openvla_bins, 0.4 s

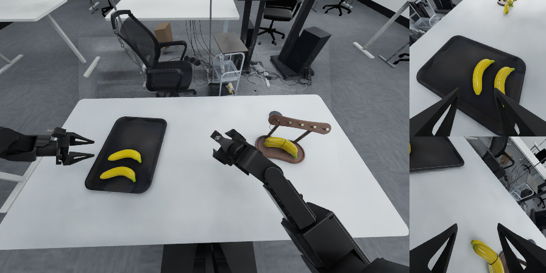R 66 23 518, -37 -26 89, 60 -80 1, 74. L -469 50 535, 69 8 72, 39 79 -47, 63. Base. Camera 626, 0 -51 -86

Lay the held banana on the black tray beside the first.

done
